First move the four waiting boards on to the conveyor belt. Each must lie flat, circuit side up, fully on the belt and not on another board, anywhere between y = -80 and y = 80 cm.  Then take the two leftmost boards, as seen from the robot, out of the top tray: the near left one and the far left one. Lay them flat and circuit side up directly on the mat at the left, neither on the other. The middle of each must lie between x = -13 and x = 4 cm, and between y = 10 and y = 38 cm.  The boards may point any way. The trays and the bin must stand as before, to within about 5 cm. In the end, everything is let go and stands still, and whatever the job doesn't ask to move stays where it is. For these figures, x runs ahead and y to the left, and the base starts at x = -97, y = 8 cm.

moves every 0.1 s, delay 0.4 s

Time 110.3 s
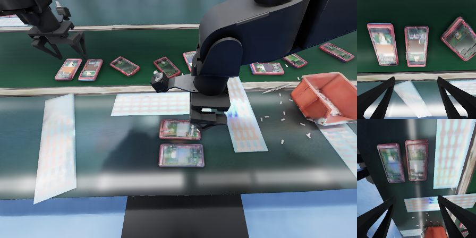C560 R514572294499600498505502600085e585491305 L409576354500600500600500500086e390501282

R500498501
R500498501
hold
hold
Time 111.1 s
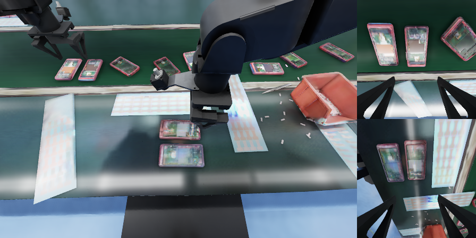C560 R514570294499600500505500600085e585489304 L409576354500600500600500500086e390501282

hold
hold
hold
hold
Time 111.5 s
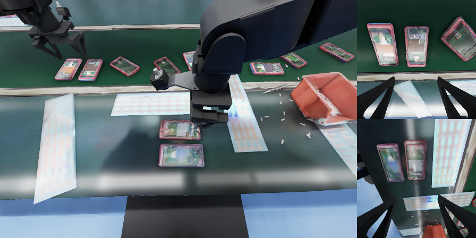C560 R514570294499600500505500600085e585489304 L409576354500600500600500500086e390501282

hold
hold
hold
hold
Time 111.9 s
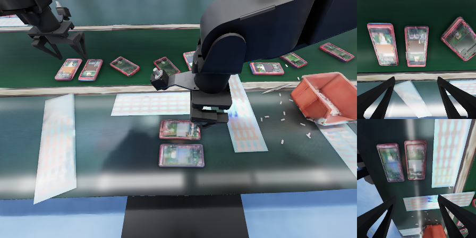C560 R514570294499600500505500600085e585489304 L409576354500600500600500500086e390501282

done
